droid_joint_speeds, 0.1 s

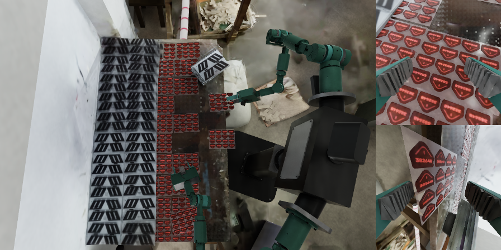R joints -78 49 -1 -111 -51 69 13, 313 -296 23, 77 35 -53, 48 21 85, 80. L joints 49 56 -15 -89 -31 40 -31, 471 209 31, 40 -46 -79, -77 -64 -1, 80. Camera 408 244 1471, 8 -20 -98, -94 -34 0

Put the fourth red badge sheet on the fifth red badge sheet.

[0.09, -0.02, -0.13, -0.08, 0.02, 0.09, 0.00, 0.52, 0.00, 0.00, 0.00, 0.00, 0.00, 0.00, 0.00, 0.00]
